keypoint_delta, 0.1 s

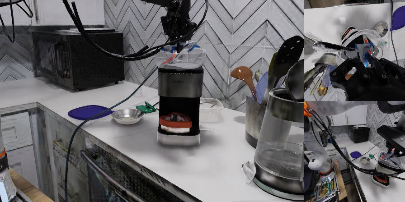R 78 75 837, 1 97 23, -59 -18 79, 29. Camera 392, 0 29 96, 100 0 0

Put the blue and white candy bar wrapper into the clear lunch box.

R508509507489494524522505478
